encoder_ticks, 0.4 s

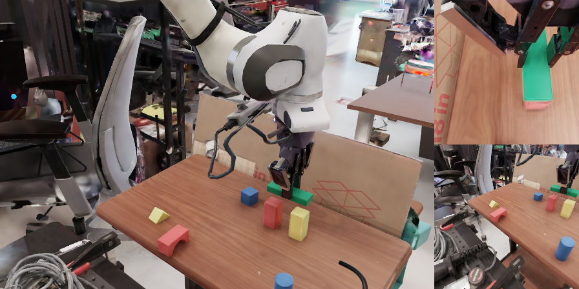R joints 14 35 -20 -108 17 143 69, 644 -57 100, 5 0 -100, -100 -9 -5, 28. Camera 52 -398 546, 66 60 -46, 67 -74 0
2204,2447,1824,821,2246,3679,2836,28

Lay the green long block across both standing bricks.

2200,2464,1828,836,2241,3665,2836,0
